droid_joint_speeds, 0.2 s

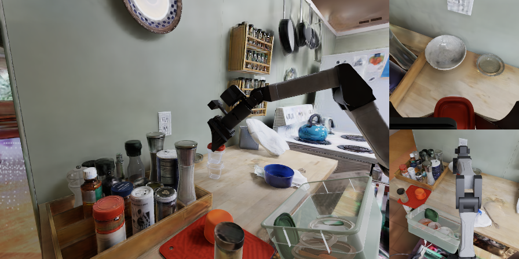R joints 26 125 109 -29 1 1, 510 245 132, 65 30 -70, 42 -91 0, 66. Camera 60 764 336, 74 -65 -19, -66 -75 1

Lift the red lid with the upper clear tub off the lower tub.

[0.14, -0.33, -0.39, 0.12, -0.02, -0.01, 0.27]
